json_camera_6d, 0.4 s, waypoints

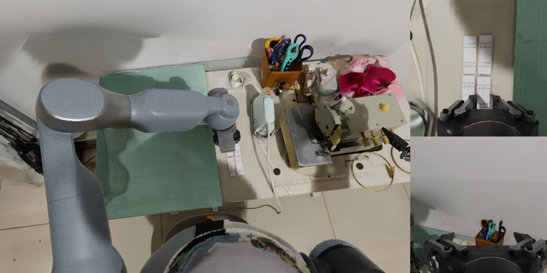R 443 -43 560, -47 -70 53, 88 -45 18, 103. L 89 39 922, 16 35 92, -98 17 11, 23. Camera 893, 0 -35 -94
{"right": {"position": [0.443, -0.043, 0.560], "rotation": [-0.110, -0.554, -0.825, 0.876, -0.446, 0.183], "gripper": 0.103}, "left": {"position": [0.089, 0.039, 0.922], "rotation": [0.118, 0.920, -0.375, -0.980, 0.169, 0.107], "gripper": 0.023}}

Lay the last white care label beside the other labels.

{"right": {"position": [0.443, -0.043, 0.560], "rotation": [-0.110, -0.554, -0.825, 0.876, -0.446, 0.183], "gripper": 0.103}, "left": {"position": [0.089, 0.039, 0.922], "rotation": [0.120, 0.920, -0.374, -0.980, 0.170, 0.105], "gripper": 0.029}}
